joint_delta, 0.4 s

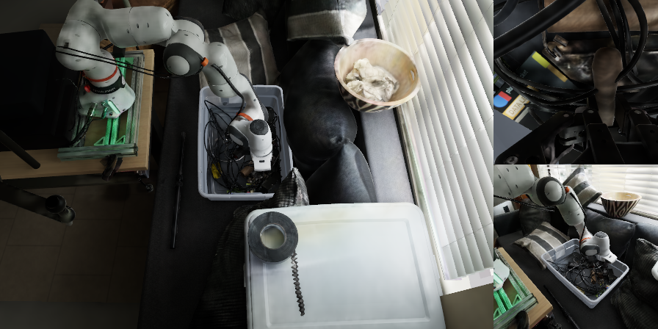R joints -6 79 -12 -86 34 168 6, 579 -238 -274, 9 -10 -99, 73 68 -1, 22. Camera 472 -891 1128, 2 45 -89, 100 -6 -1

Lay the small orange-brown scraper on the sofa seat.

R512419513390511531483478
